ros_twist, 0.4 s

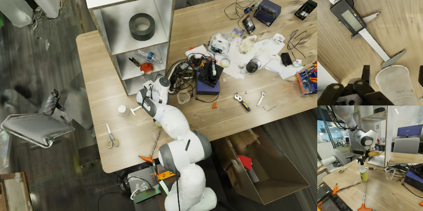R 632 94 136, 2 36 -93, -93 35 12, 56. Camera 239 118 1427, 26 -8 -96, -25 -97 2

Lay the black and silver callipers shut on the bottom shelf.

twist: {linear: {x: 0.026, y: -0.039, z: -0.023}, angular: {x: -0.21, y: -0.12, z: 0.64}}
gripper: {position: 0.056}
